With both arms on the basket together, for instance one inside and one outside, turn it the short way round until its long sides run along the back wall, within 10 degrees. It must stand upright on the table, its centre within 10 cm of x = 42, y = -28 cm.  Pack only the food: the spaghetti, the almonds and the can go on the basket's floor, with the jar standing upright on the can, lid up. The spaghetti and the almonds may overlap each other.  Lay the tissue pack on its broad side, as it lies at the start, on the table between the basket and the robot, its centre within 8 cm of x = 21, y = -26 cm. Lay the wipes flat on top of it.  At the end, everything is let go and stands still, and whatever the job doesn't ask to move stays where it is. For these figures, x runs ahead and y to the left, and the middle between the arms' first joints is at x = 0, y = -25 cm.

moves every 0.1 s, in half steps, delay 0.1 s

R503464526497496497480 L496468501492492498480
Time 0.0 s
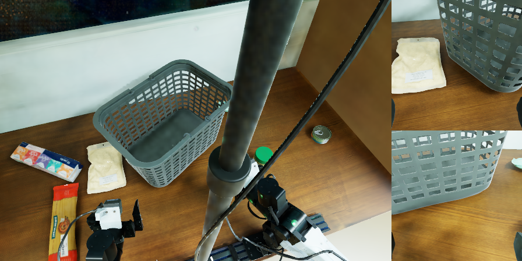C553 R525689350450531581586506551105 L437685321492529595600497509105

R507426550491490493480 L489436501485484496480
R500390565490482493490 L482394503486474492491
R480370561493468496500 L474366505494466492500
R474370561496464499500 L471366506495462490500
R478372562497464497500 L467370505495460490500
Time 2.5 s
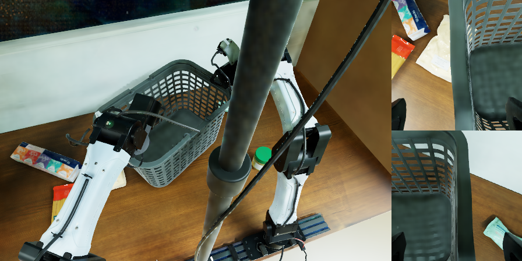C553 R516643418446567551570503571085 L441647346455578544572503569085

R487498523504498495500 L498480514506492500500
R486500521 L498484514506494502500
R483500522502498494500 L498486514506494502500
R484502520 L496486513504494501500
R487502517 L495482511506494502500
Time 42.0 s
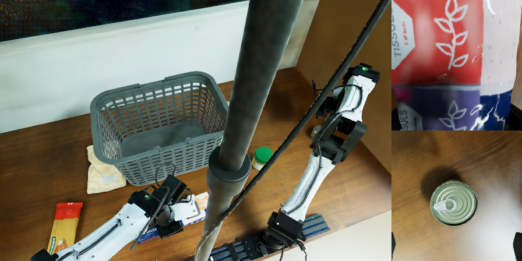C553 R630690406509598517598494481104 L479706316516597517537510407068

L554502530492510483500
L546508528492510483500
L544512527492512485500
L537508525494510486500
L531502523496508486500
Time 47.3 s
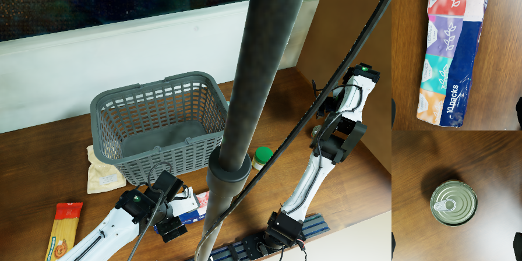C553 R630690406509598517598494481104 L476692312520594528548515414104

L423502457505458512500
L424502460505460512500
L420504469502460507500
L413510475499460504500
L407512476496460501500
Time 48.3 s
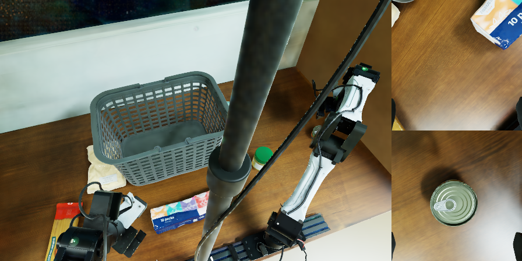C553 R630690406509598517598494481104 L441686303502592539585520451104

L451516476486492490500
L434512475489484488500
L462506487495496490500
L463502490498498491500
L451500488499492489500
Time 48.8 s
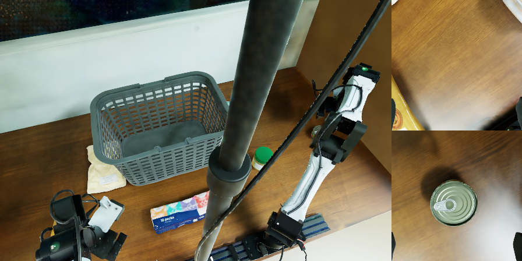C553 R630690406509598517598494481104 L429687298500593536592514463104

L432498483498484487500
L455498491501494490500
L455500491503496490500
L446502487503490488500
L431500480503482488500
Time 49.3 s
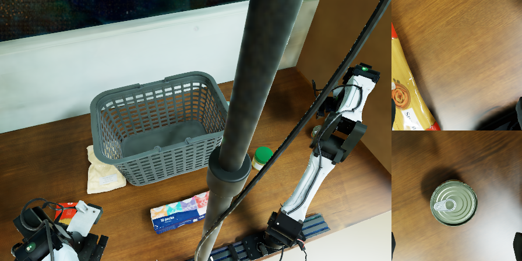C553 R630690406509598517598494481104 L415688293498594533597510479104

L451502488503492490500
L450504486503490490500
L438502482504484493500
L426504477505480491500
L442504485506486493500
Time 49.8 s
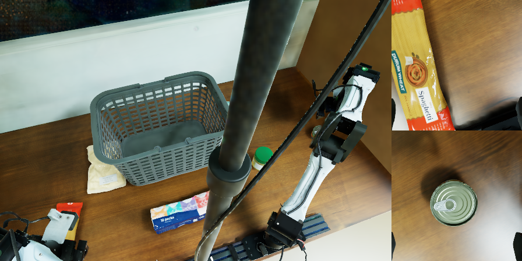C553 R630690406509598517598494481104 L403689287499595531600503493104

L451502488506488493500
L455502491505488495500
L455502491505486495500
L462504493506488493500
L468504495506490493500
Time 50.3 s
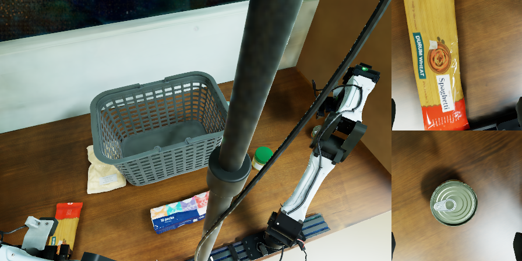C553 R630690406509598517598494481104 L395689284498595531600501502104

L471504498505492495500
L473504499505492495500
L476502497505492495500
L476504497505492495500
L476504497505492495500
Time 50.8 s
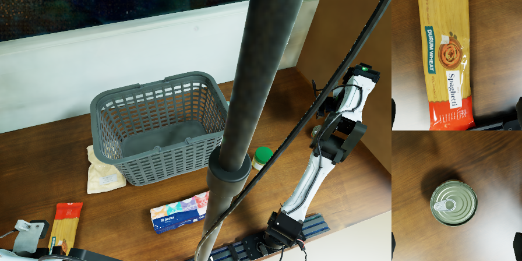C553 R630690406509598517598494481104 L391690283497595531600501507104

L479504500505494495500
L485504502505496495500
L489504503505496495500
L491504504505496495500
L491502504505496495500
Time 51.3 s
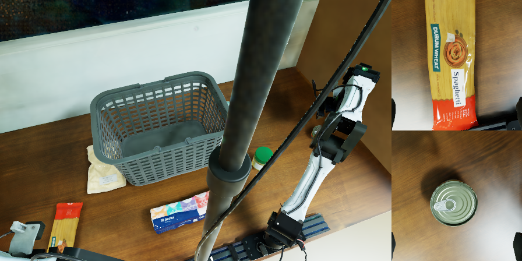C553 R630690406509598517598494481104 L389690282497595531600500508104

L491502504505496495500
L493502504
L497502503
hold
hold
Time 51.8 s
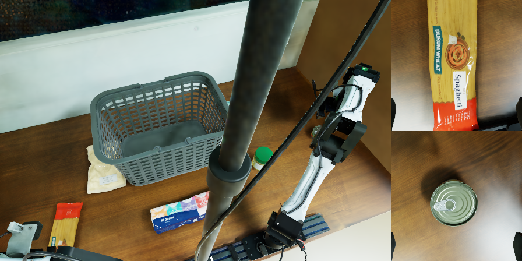C553 R630690406509598517598494481104 L388690283499594533600498509104

hold
hold
L499528510
L496556520
L510574524498500493500
L528590527498500487500
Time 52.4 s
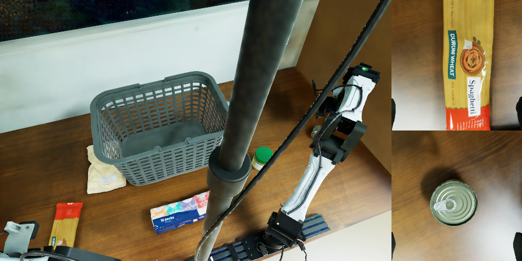C553 R630690406509598517598494481104 L384695285493594535599503511104

L526592526497500489500
L529586523496498486500
L532582520494498486500
L529572516495498488500
L530566511493500488500
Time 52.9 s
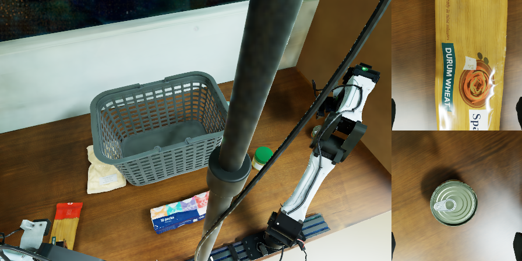C553 R630690406509598517598494481104 L383708291493593536599503511104

L529560506493500490500
L529552506492500491500
L531540501492500491500
L530536498493500490500
L526536497494502492500
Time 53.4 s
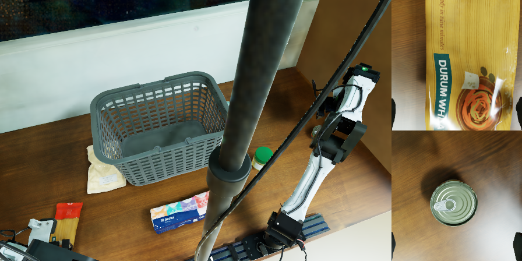C553 R630690406509598517598494481104 L383714293494593536599501513104

L527538499494502492500
L531538501492502491500
L531538501492502491500
L530536498492502491500
L528530496492502491500
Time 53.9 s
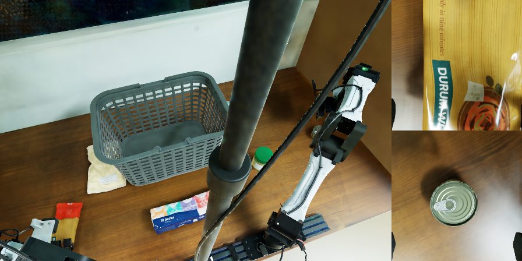C553 R630690406509598517598494481104 L383718294494593536599501513104

L529524494493502494500
L529520494493504494500
L529520494493504494500
L527518493493504494500
L523514494495502495500
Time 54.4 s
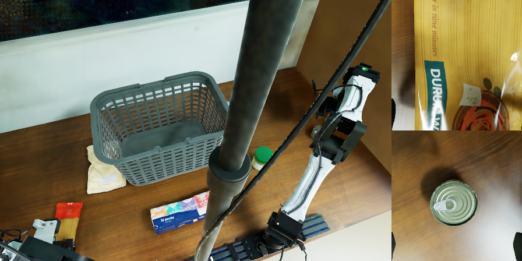C553 R630690406509598517598494481104 L385720294496594535599499512104

L512508495
L509506496
L509506496
L509506496
L509506496
L507504498
L507504498
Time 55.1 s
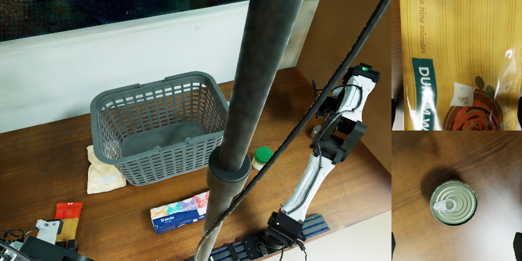C553 R630690406509598517598494481104 L385720294496594534599500512104

L505504497
L504504499
L504504499
L504504499
L504504499
L504504499
L504504499
L504504499
L504504499
L504504499499500498492
L504504499499500498492
L506504500499500498484
L506502500499500498484
L506502500499500498484
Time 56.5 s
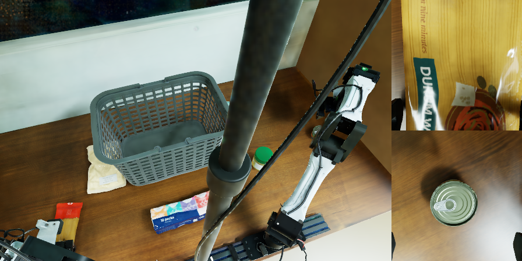C553 R630690406509598517598494481104 L385720293495594533599501512083

L506502500499500496484
L506502500501500496484
L504502499501500498484
L504502499501500498484
L504502499501500496492
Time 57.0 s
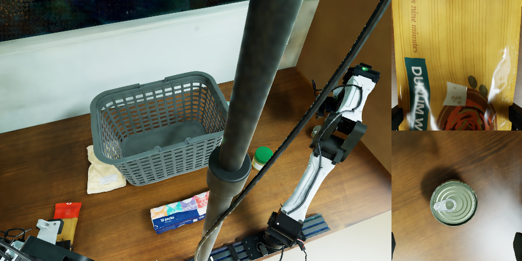C553 R630690406509598517598494481104 L385720294495594533599501511072

L504502499501500496492
L504502499501500498492
L504502499
L504502499
L504502499
L504502501
L504502501
L504502501
L504502501
L504502501
L504502499
L504502499
L504502499
L504502501
L503464503
L505424505
L493380517509502507490
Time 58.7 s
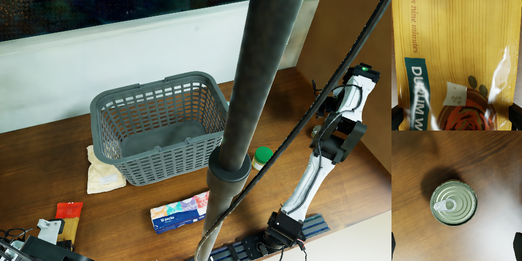C553 R630690406509598517598494481104 L392719295507594535599490508072

L455342520511500528490
L412356539520500545490
L406386544524500548490
L434376548526504539490
L446342559531508536490
